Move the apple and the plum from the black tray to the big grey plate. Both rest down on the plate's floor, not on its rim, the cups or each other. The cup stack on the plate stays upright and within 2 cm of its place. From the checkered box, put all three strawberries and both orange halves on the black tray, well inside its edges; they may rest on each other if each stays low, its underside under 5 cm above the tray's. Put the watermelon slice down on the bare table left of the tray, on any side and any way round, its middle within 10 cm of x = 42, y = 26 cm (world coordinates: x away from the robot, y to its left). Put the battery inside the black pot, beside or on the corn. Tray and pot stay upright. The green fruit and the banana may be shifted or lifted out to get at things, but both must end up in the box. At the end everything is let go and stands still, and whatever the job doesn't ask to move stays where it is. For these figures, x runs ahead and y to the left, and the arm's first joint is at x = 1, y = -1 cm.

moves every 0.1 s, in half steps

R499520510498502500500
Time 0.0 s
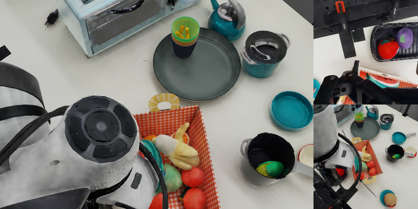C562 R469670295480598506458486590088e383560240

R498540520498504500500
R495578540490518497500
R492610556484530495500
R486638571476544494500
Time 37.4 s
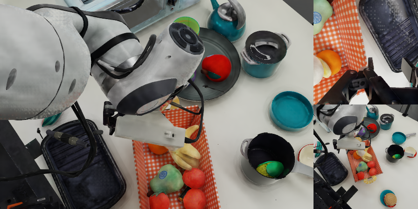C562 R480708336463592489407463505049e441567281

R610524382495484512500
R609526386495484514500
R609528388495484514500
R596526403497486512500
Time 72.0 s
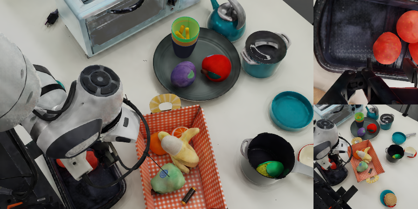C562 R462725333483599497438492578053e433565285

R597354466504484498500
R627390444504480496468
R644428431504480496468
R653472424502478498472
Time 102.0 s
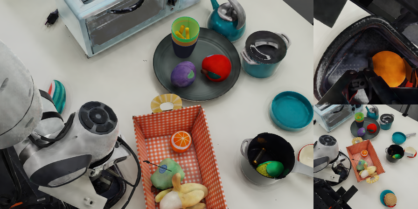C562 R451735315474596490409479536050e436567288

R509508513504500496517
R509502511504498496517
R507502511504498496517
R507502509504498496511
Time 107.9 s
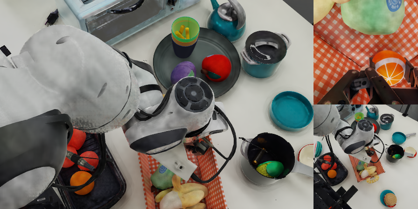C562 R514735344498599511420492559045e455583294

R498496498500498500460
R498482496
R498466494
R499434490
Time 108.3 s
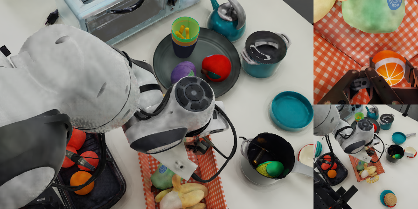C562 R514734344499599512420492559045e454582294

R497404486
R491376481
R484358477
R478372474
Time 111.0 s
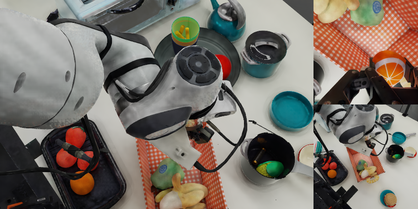C562 R512709340498599510421492560045e439567284

R394476443488542501490
R359476427482560503490
R336476417478572502490
R328492412478580502490
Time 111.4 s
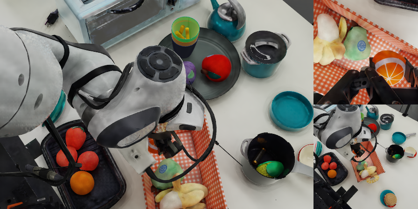C562 R495708331497600500441498581045e430562280

R327506408476584502490
R342544415476586502490
R362576423476586502490
R402602446480572500490
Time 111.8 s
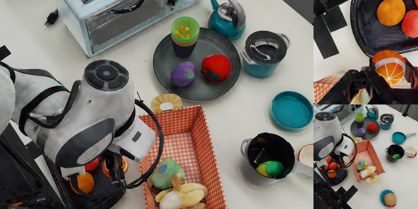C562 R472715319492599487480511597045e424560277

R438618471486558499490
R473608492492536497490
R492596503496522498490
R503572510500510498490
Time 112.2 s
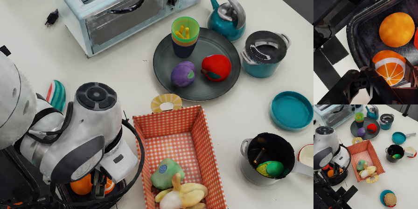C562 R465729314489598483499517599045e431564285

R511552515
R513532517
R513518517
R513510517504502498514
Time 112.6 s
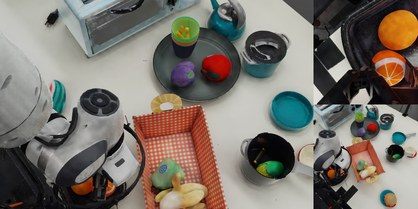C562 R465734314489598483500517598045e435568289

R511506515504502498513
R509504515504502498513
R507504511504502498507
R503504508
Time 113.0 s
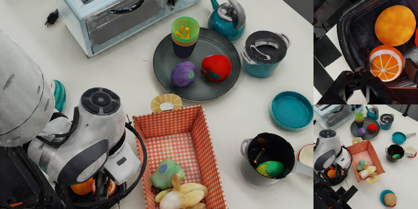C562 R466734316490598484500516599058e436568290

R500504504
hold
hold
hold
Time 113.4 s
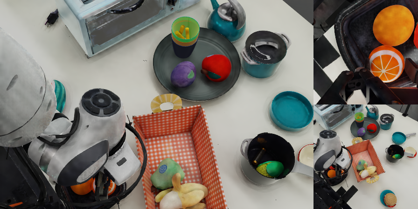C562 R466735316490598485501516599058e436568290

hold
hold
R502478502
R504458504
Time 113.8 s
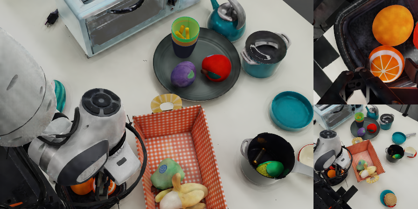C562 R466735316490598485501515599058e436568290

R506416506
R502380504
R498342500
R494316496
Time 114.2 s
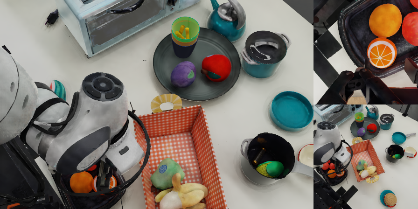C562 R469722319490598485502515599058e428562282

R489318489498498502530
R483330485500496502530
R481368482500496502527
R479400482500496502517
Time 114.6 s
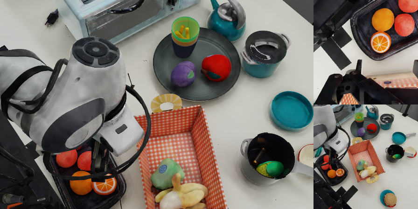C562 R469701320491598485503515599080e414556267

R479442482500496504508
R481470482
R481488482498496504500
R483494483498496504500
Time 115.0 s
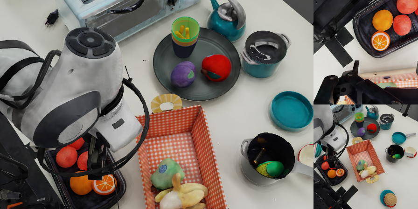C562 R469695320491599486503514599088e409555262

R483494483498496504500
R485494485498496504500
R487494487
R491492491
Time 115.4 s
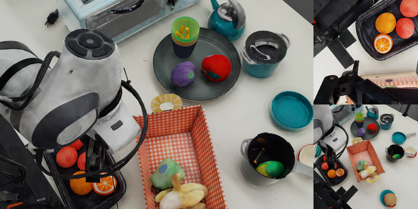C562 R468695318490598484501516599088e409555261

R494494496
R496496498
hold
hold
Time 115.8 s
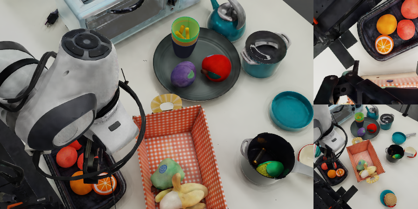C562 R467694317490598485501515599088e408555260

hold
hold
hold
hold
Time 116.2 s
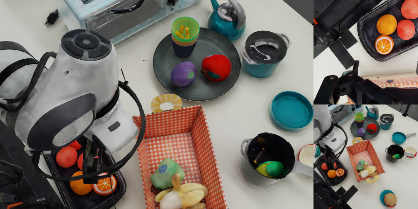C562 R467694317490598485501515599088e408555260

hold
hold
hold
hold
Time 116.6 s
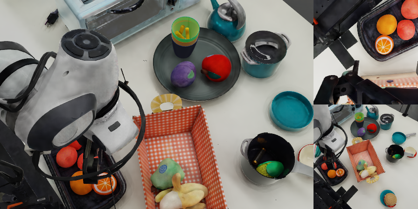C562 R467694317490598485501515599088e408555260

hold
hold
hold
hold
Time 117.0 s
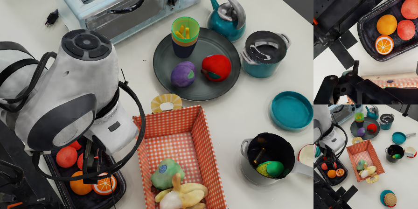C562 R467694317490598485501516599088e408555260

hold
R504500502
R504500502
R504498504
R504498504
done
